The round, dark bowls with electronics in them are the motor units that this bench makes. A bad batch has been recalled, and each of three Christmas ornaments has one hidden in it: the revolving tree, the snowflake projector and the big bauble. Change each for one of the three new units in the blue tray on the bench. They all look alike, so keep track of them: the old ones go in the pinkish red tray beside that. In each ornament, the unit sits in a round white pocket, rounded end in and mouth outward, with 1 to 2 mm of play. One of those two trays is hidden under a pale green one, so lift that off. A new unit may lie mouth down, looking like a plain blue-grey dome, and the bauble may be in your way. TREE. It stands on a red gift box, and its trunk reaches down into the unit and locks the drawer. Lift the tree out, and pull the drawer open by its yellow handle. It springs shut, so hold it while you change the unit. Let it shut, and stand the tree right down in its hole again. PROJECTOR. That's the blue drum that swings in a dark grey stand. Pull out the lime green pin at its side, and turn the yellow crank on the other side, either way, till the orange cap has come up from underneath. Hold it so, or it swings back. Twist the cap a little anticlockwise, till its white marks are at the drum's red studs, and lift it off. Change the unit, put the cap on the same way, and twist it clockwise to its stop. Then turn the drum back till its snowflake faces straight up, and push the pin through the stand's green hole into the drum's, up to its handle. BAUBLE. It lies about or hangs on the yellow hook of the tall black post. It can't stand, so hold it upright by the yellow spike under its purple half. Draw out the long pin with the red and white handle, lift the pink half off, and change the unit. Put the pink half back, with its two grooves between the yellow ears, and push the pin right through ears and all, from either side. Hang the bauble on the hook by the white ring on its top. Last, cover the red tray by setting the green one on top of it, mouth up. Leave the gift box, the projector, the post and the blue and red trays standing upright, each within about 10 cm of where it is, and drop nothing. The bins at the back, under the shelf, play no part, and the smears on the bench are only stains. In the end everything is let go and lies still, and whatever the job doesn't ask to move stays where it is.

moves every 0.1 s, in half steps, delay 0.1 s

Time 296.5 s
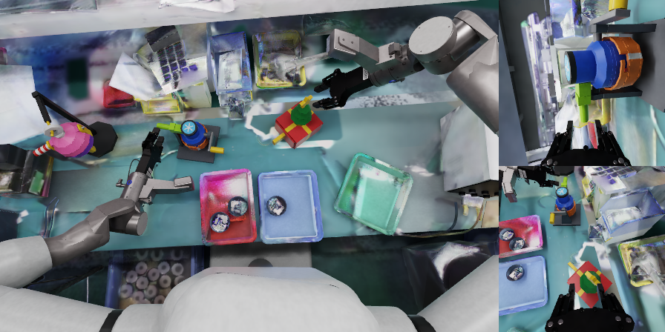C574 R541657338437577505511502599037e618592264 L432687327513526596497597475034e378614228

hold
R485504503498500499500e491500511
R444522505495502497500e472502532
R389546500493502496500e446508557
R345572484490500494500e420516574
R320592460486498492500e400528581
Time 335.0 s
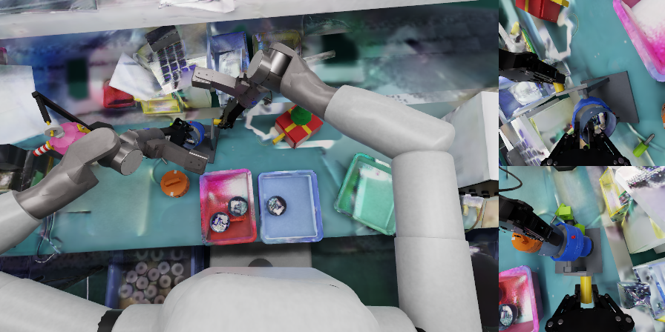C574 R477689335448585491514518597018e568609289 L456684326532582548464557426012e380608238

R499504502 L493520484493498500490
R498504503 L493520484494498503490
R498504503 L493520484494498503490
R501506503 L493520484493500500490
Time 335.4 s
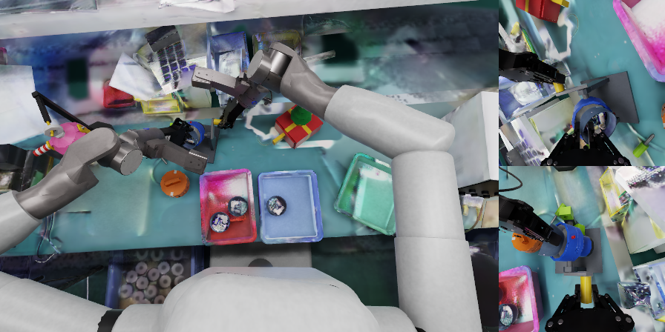C574 R477689335448585491514519597018e568609289 L456684326532582548464557426012e380608238

R501506503 L493520484493500500490
R498506503 L492520486493498500490
R498506503 L492520486495498501490
R500506504 L493520484495498501490
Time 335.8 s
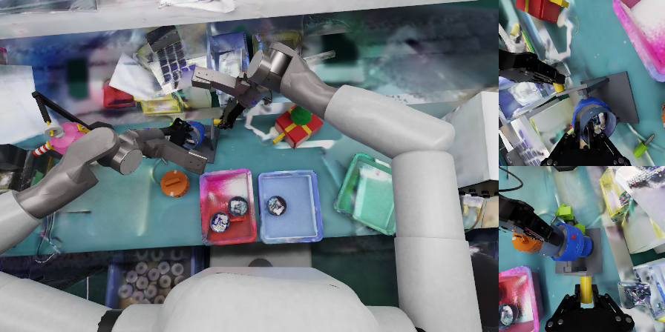C574 R477689335448585491514519597018e568609289 L456684326532582548464557426012e380608238

R500506504 L493520484494498503540
R499504502 L493520484494498503540
R499504502 L495518485495500501540
L499508495498502499531
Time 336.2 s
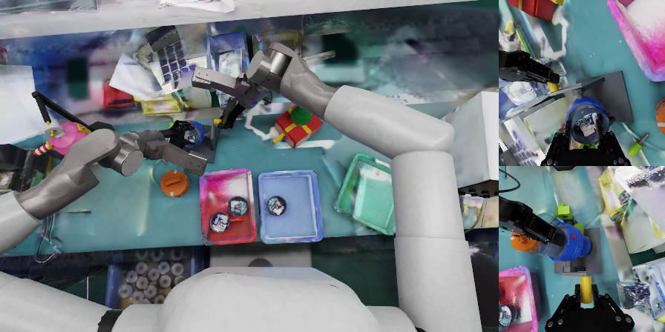C574 R477689335448585492514518597018e568609289 L455686325530583546464555425045e380608238

L499504497498500499519
L497504498497498501509
L495506497
hold
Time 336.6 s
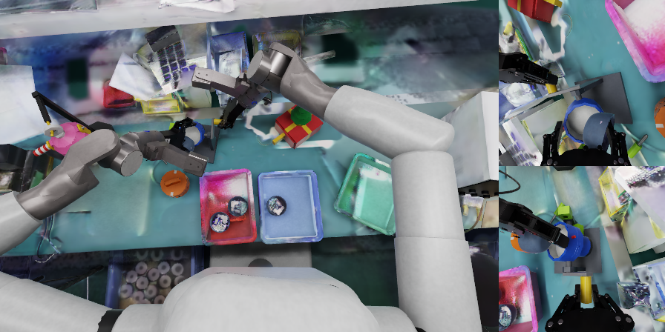C574 R477689335448585492514518597018e568609289 L455687324531584545463554424069e380608238

hold
hold
L497470482
L492440463501502498500
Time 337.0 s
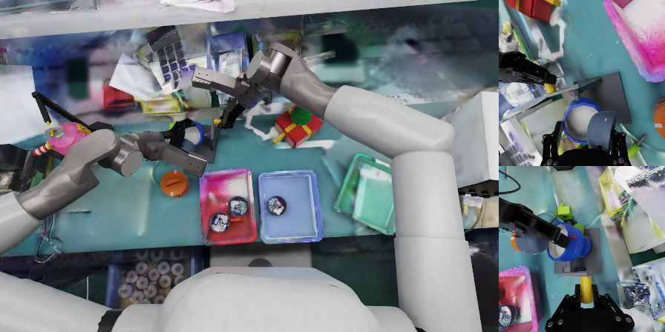C574 R477689335448585492514518597018e568609289 L455687323530584544463553424069e379608237

L497448477
L499478497
L502494501
L500496500
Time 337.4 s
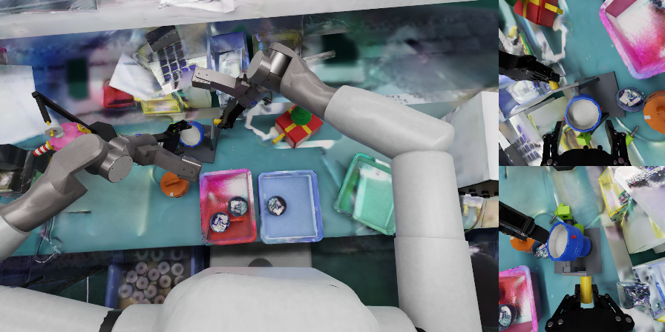C574 R477689335448585492514518597018e568609289 L454680320532584545463554424069e378607231

hold
hold
hold
hold
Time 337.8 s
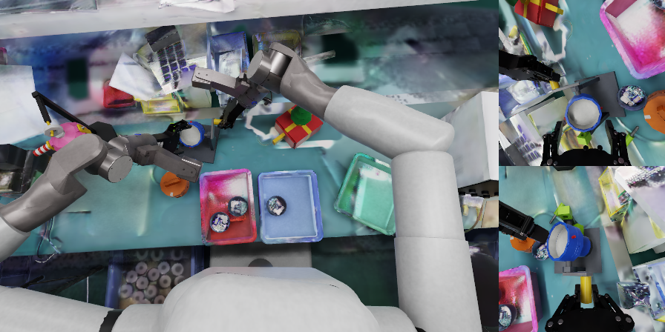C574 R477689335448585492514518597018e568609289 L454680320532584545463554425069e378607231

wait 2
L502466485490494490500
L505434471479490481500
L503418471481488482500
L502422469480486483500
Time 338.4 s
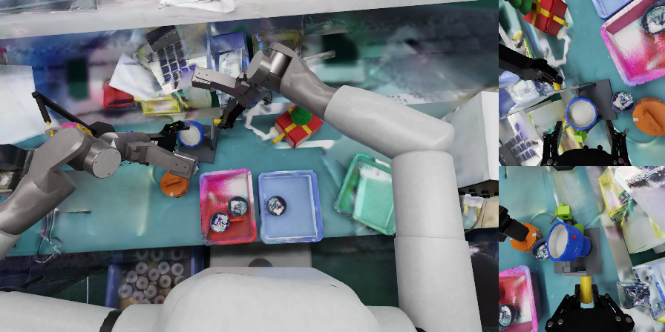C574 R477689335448585492514518597018e568609289 L455672314537585537472548417069e377606228

L500442468478482487500
L497460473477480491500
L496490475476480493500
L495510481477480496500
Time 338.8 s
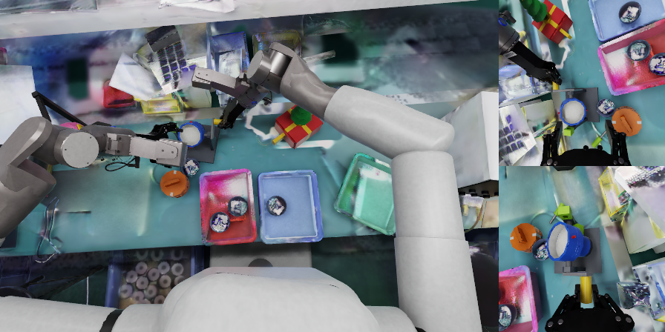C574 R477689335448585492514518597018e568609289 L455662308541587527485536408069e377605225

L495514488485488498500
L497520494490492501500
L496528495487490502500
L499532495487488502500
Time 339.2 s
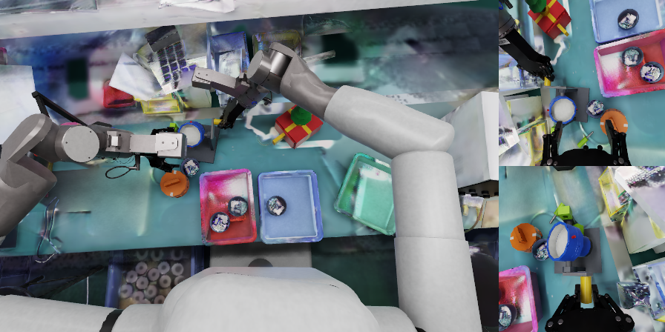C574 R477689335448585492514518597018e568609289 L454665305540589521496524403069e377605226

L498532496488488500500
L499528495491492499500
L496528500492492502500
L496532500492492502500
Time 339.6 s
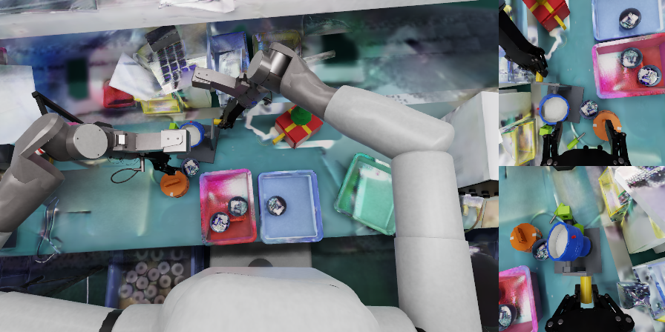C574 R477689335448585492514518597018e568609289 L454670304538591517503518402069e377605229

L497534501492492502500
L497534498492492502500
L498534499494494503500
L496534500494492503500
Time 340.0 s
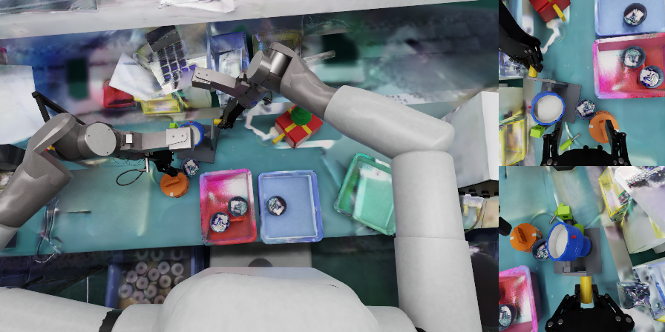C574 R477689335448585492514518597018e568609289 L453676304536592515508513401069e378606231

L496530500492492502500
L497530501494494503500
L499532502496494502500
L497534501494494503500
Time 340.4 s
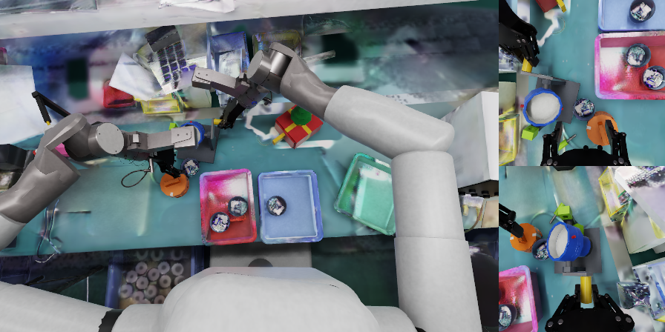C574 R477689335448585492514518597018e568609289 L453681305534593513513510401069e379606234

L496536500494494503500
L496534502494492503500
L496534500494492503500
L497532501496494502500
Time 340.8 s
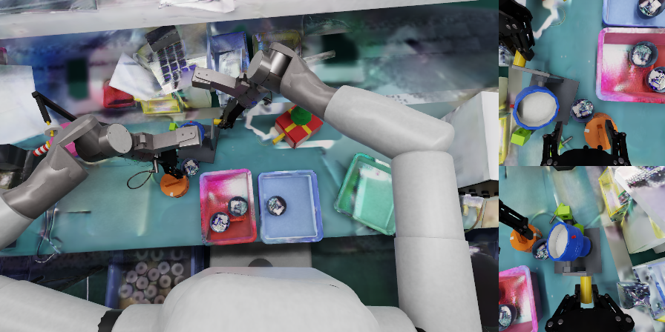C574 R477689335448585492514518597018e568609289 L452687305531594511517506402069e379607237

L498524499
L498522499496496502500
L497522501495496504500
L497522501496496502500
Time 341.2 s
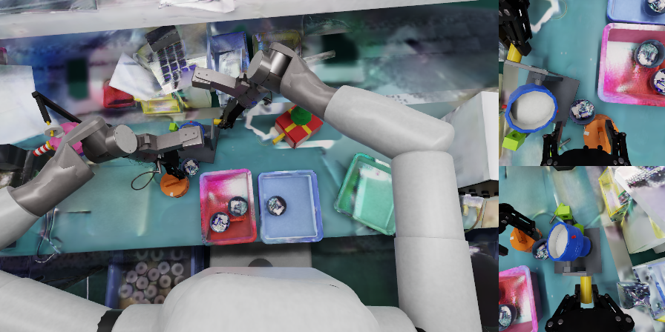C574 R477689335448585492514518597018e568609289 L452691305530595510520504402069e380608239

L499520502
L498520499496496502500
L498518499
L497516501
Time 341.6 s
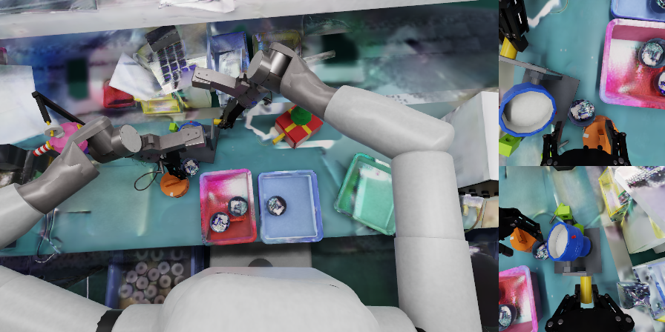C574 R477689335448585492514518597018e568609289 L452694306528595509522503403069e381609241

L497516501499498502500
L500514500
L501514498498498503500
L498514499
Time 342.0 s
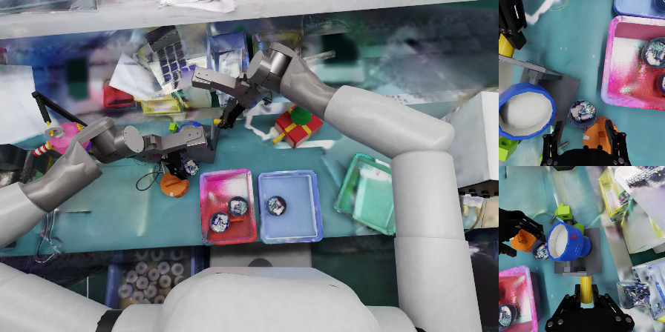C574 R477689335448585492514518597018e568609289 L452696306527596509523503403069e381609242

L498512499497498501500
L497512501
L499512502499498502500
L500512500
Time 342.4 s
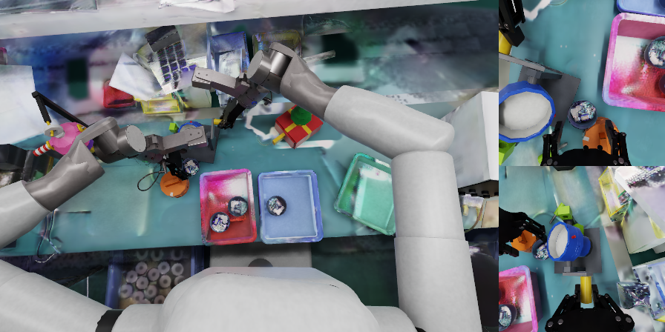C574 R477689335448585492514518597018e568609289 L451698306527596509525502403069e381610243

L499512497497498501500
L498512499
L497514501499498502500
L498514499498498503500
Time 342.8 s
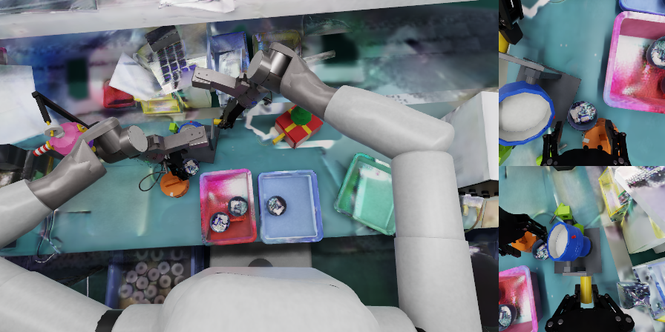C574 R477689335448585492514518597018e568609289 L451700306526596508526501403069e382610243

L499510497
L500506500
L498504499
L498504499
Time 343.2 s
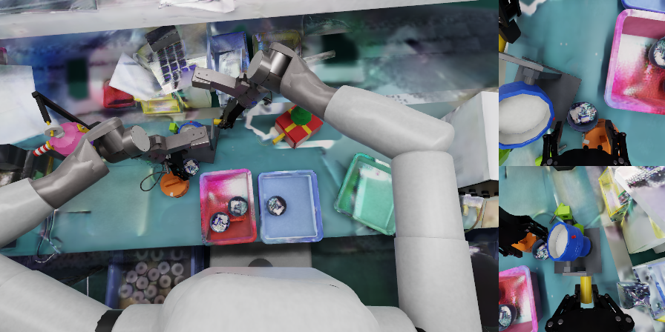C574 R477689335448585492514518597018e568609289 L451701306525596508526501403069e382611244

L498504499
L498504499
L498504499
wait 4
L500508500
L500514500
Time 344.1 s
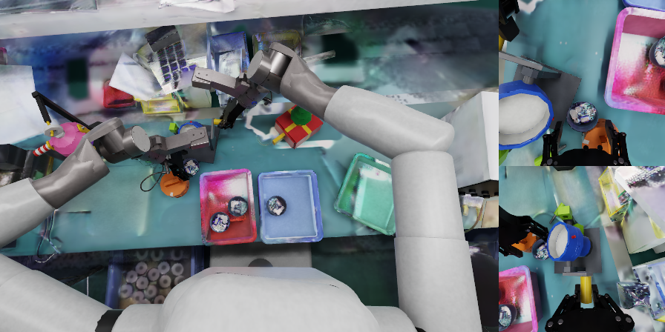C574 R477689335448585492514518597018e568609289 L451701306525597508526501404069e382611244

L500516500
L502510501
L502510501
L501510498
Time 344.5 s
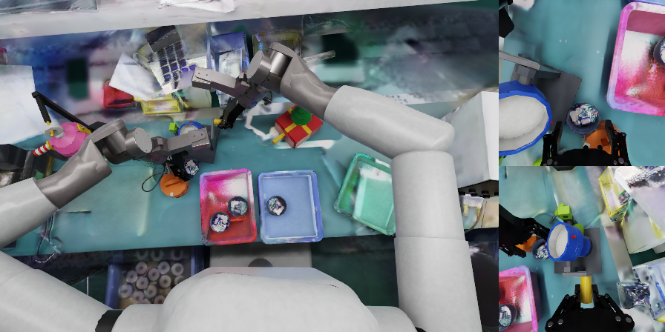C574 R477689335448585492514518597018e568609289 L451704306525597508526501404069e383611245

L501510498
L501510498
L503510499
L501508498
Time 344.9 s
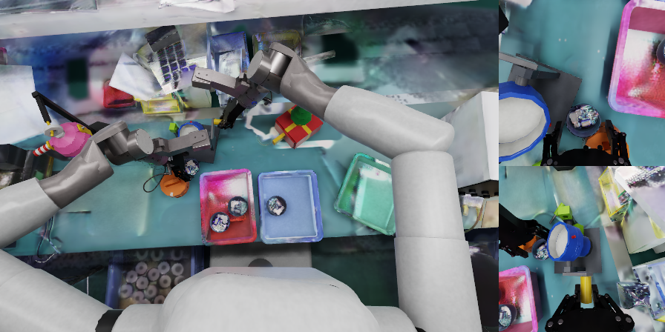C574 R477689335448585492514518597018e568609289 L451706306525597508526501404069e383612245

L500506500
L500508500
L502508501
L503508499
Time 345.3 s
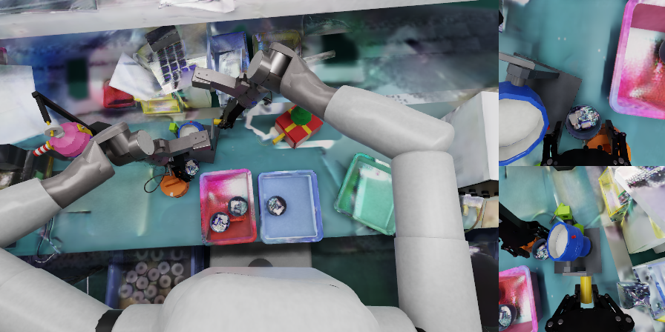C574 R477689335448585492514518597018e568609289 L451708306525597508526501404069e383613246

L503508499
L501508498
L501508498
L500508500
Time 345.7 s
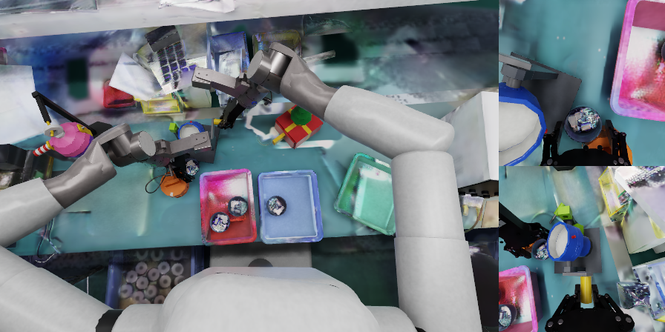C574 R477689335448585492514518597018e568609289 L451709306525597508526501404069e383613246

L502506501
L502502501500498500460
L503500499501500498460
L501498498501500498460
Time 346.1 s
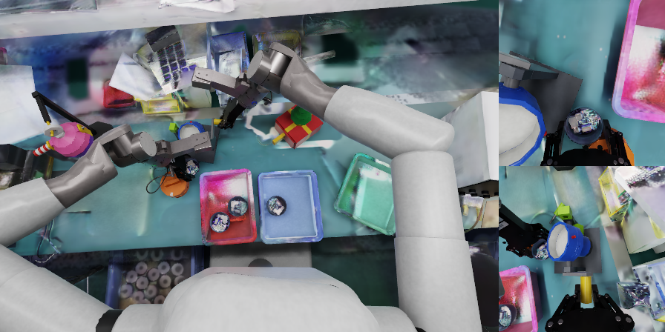C574 R477689335448585492514518597018e568609289 L451710306525597508527501404061e383614247

L501498498500500500460
L500498500500500500460
hold
hold
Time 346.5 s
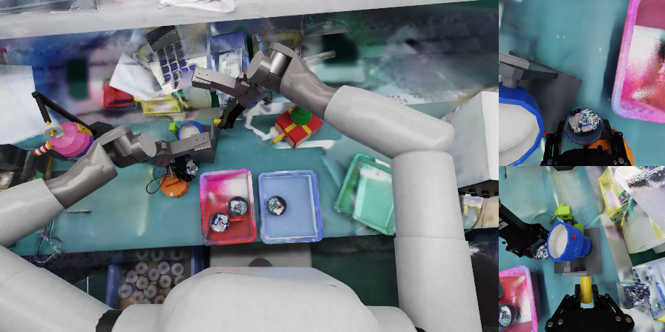C574 R477689335448585492514518597018e568609289 L451710306525597508527501404061e383614246

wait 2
L500480500
L500460500
L495430481500512500490
L492410458502524501490
L499416442503532499490
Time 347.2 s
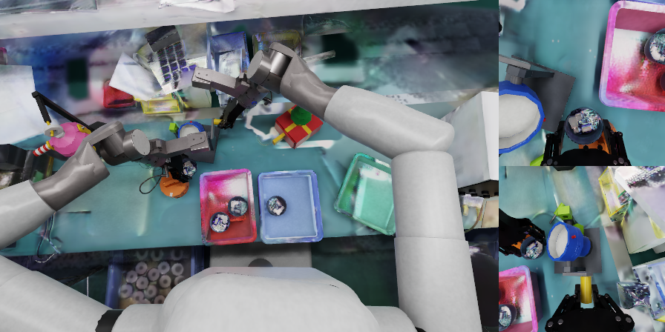C574 R477689335448585492514518597018e568609289 L450700302525597505521500402061e382610242

L509430429503536499490
L514458448502526501490
L517478471500518500490
L515488479500514500490
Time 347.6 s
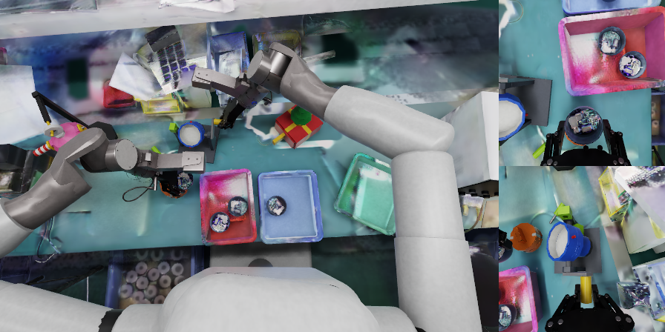C574 R477689335448585492514518597018e568609289 L452689291526597500500500400061e379606234

L517488480500514500490
L516488477500516500490
L511492485502512501490
L516496488500510500490
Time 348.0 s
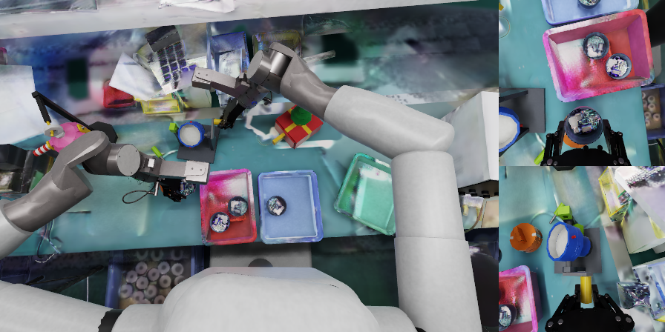C574 R477689335448585492514518597018e568609289 L455686287526597498490500401061e379606234

L523498488500514500490
L529498487500518500490
L529498487500518500490
L526498487500514500490
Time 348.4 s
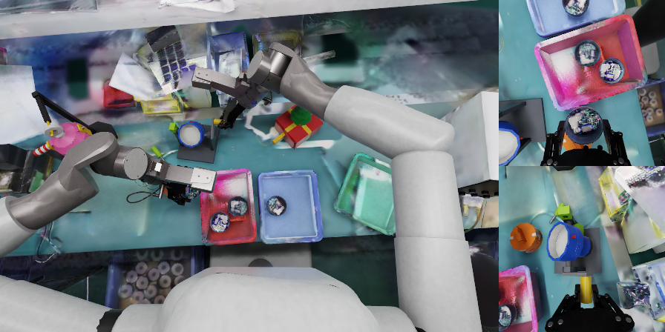C574 R477689335448585492514518597018e568609289 L459686284525597495480500402061e380606237

L526504492500514500490
L527508497500514500490e514486536
L528512500500514500490e516484540
L524512502502514501490
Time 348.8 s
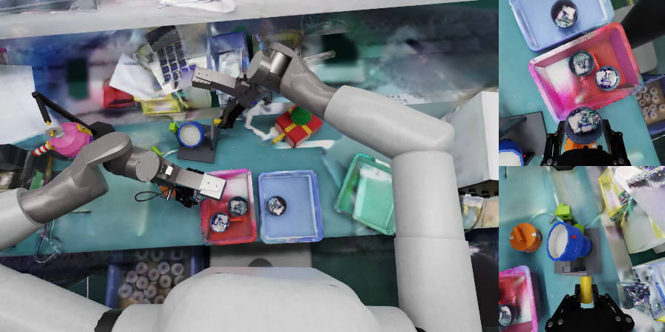C574 R477689335448585492514518597018e568609289 L465687282525596493470500405061e382605243

L527512502500514500490
L524510502500512500490
L519516504499510502490
L518522506499508502490
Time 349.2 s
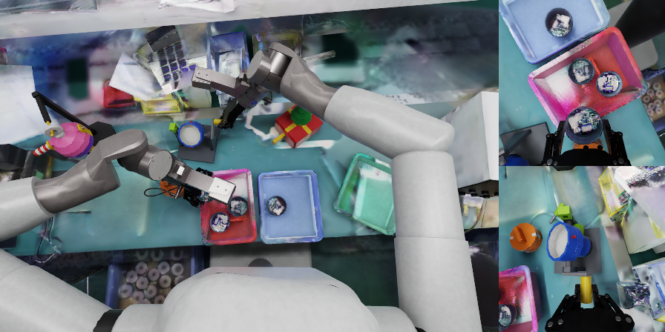C574 R477689335448585492514518597018e568609289 L470688283524597491461501408061e385604250

L518526506500508500490
L516528505500510500490
L516528505500508500490
L518526506500508500490e521496531
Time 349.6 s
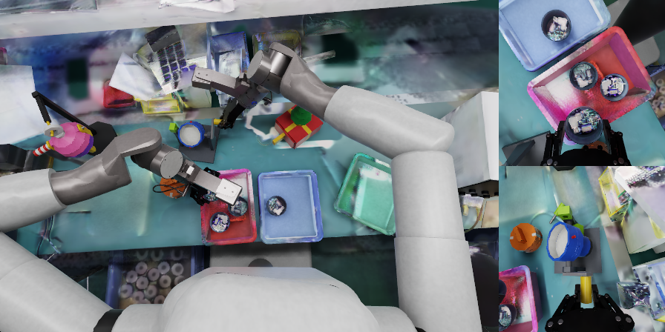C574 R477689335448585492514518597018e568609289 L473693284524597489456501410061e388605255

L516526505499508502490e521496531
L509518505499506502490
L504518505
L501522503
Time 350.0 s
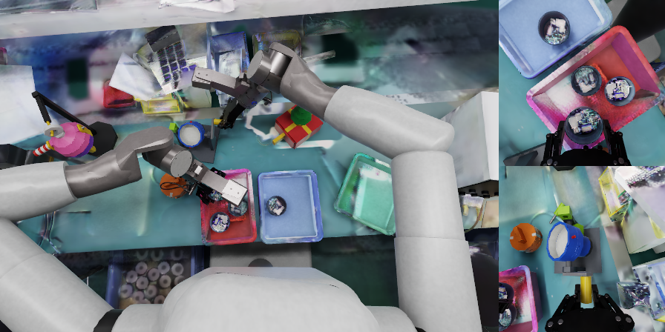C574 R477689335448585492514518597018e568609289 L476697285523597488452500412061e391604260

L500524500
L501522498
L499518497
L500516500
